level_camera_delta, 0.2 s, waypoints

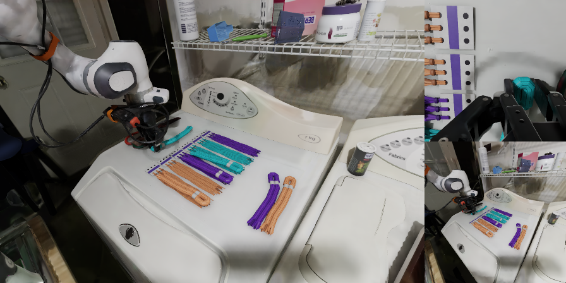R -243 424 607, 0 100 -1, -78 0 63, 30. Camera 446, -5 57 82, 100 8 0

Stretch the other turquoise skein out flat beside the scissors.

R491500493501500500511
